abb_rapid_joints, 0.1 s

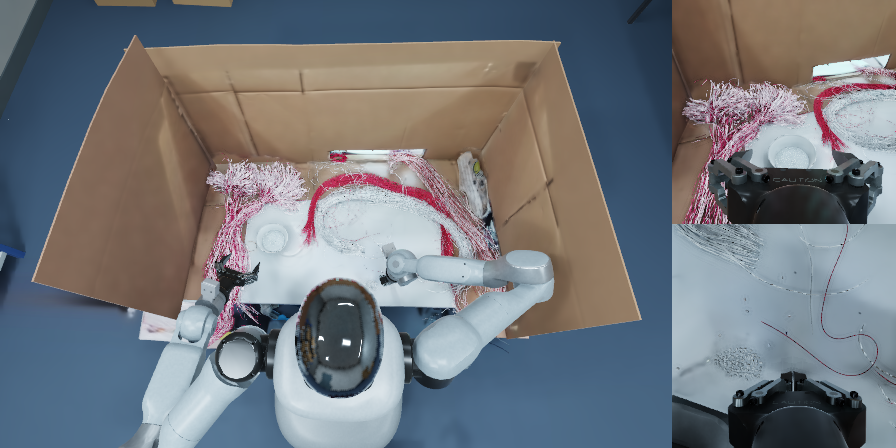R joints 10 38 -86 114 124 -29 51, 278 -185 10, 0 0 -100, 34 -94 0, 3. L joints 133 -52 -71 -137 -45 17 9, 305 319 229, 79 -22 -56, -28 -96 -1, 101. Camera -17 3 1393, 36 1 -93, 3 -100 0
T_ROB_R: MoveAbsJ [9.8,37.6,-85.8,114.0,124.3,-29.4,51.4], vmax, fine, tool0;
T_ROB_R: g_MoveTo 3.3;
T_ROB_L: MoveAbsJ [133.3,-52.0,-70.5,-136.9,-45.4,16.7,9.2], vmax, fine, tool0;
T_ROB_L: g_MoveTo 101.0;

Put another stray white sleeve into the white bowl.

T_ROB_R: MoveAbsJ [10.5,37.7,-85.9,114.4,125.2,-29.4,51.9], vmax, fine, tool0;
T_ROB_R: g_MoveTo 0.7;
